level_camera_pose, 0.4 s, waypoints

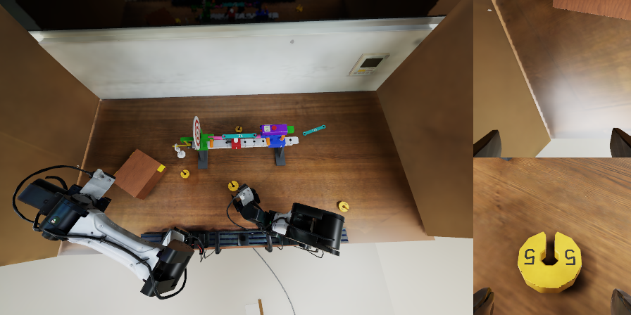R 5 872 152, -48 50 72, 83 0 56, 67. L -475 615 85, -48 84 25, 77 54 -33, 62. Camera 909, -1 94 35, 100 1 0
R501718288452550572583500556067 L381654271452584525577554467062

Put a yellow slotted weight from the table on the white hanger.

R495723295449550570581501558068 L381654271452584524578554468063
